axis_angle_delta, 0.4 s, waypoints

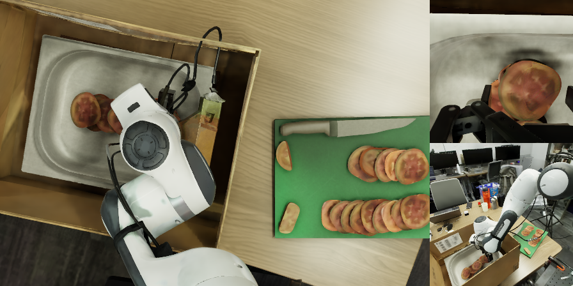R 530 236 55, -2 5 -100, -100 3 2, 80. Camera 670 83 1256, -13 4 -99, 15 -99 -6

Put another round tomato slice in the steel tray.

position: -0.2 -0.8 16.1; rotation: 0.13 0.98 -0.18 0.8; gripper: 8.1
